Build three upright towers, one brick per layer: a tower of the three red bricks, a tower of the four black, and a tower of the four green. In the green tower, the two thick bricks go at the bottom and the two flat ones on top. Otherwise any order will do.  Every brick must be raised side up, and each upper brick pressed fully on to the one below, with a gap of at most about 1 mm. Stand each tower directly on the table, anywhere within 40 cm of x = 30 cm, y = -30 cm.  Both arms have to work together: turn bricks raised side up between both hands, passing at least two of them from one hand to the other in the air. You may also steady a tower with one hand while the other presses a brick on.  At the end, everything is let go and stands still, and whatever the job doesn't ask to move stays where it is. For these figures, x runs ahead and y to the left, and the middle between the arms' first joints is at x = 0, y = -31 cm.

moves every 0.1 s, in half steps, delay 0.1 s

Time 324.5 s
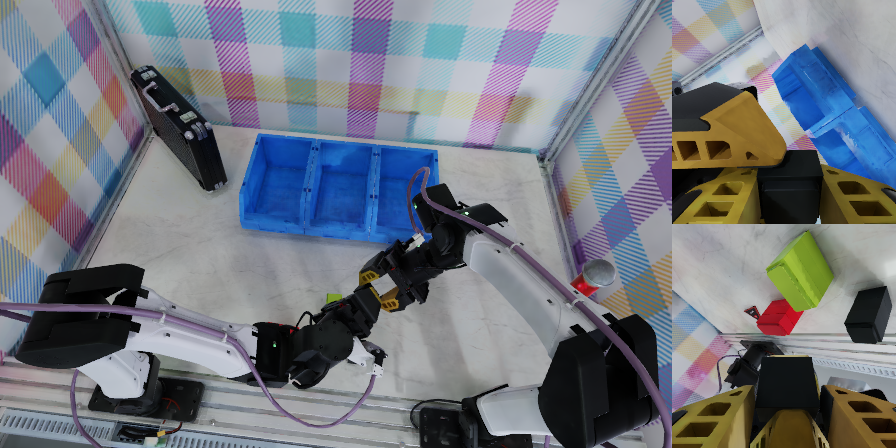C555 R517665331430570489560550438047 L518667334558526577446583513031

R514484502 L489500488
R535472509500506500500 L482502477490494505500
R555466513498512499500 L474502469482488505500
R576474524496522499500 L472502468475482507500
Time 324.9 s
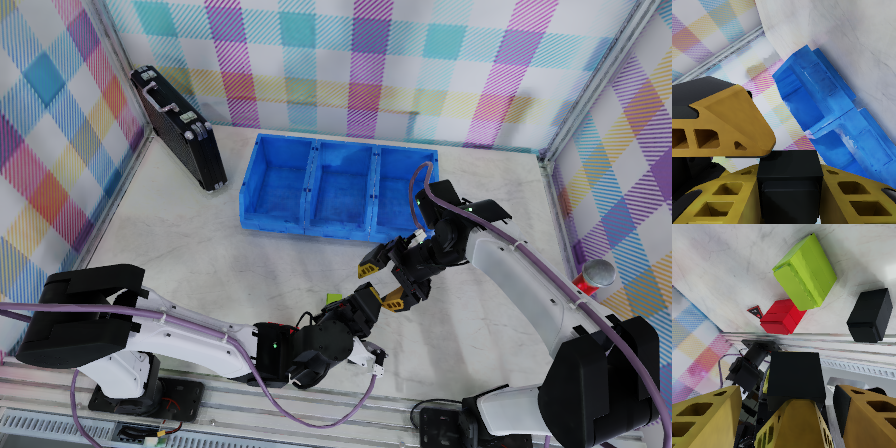C555 R519662333430570492559552439055 L517668333558527577446583511031

R582482526496528499500 L477492472470476503500
R575490522496526501500 L477490480470474503500
R574494524496528501500 L470498482467470506500
R574496530497530501500 L465512478463468511500
